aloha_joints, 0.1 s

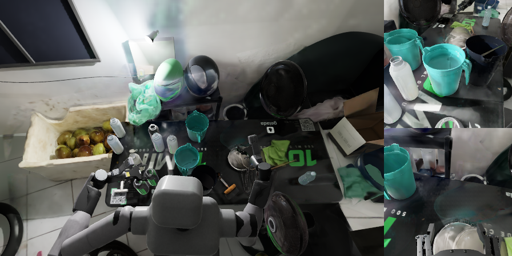R joints -6 16 24 -116 -12 53 49, 468 -325 243, 79 20 -58, 26 -96 1, 70. L joints 52 58 -28 -116 -32 6 -53, 294 243 216, 37 -73 -57, -89 -45 0, 69. Camera -93 -30 1448, 48 2 -87, 4 -100 0
[0.911, 1.021, -0.491, -2.032, -0.562, 0.103, -0.919, 0.98, -0.103, 0.275, 0.426, -2.031, -0.208, 0.923, 0.863, 1.00]

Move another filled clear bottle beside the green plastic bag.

[0.942, 1.002, -0.564, -2.061, -0.575, 0.133, -0.952, 1.00, -0.103, 0.275, 0.426, -2.031, -0.208, 0.923, 0.863, 1.00]
